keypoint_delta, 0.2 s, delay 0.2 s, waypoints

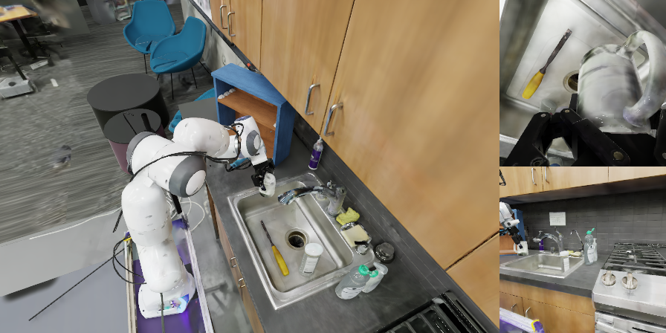R 86 926 758, 33 92 -23, 55 2 84, 71. Camera 1160, 0 73 68, 100 0 0

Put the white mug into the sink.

R548503485483501523469498428
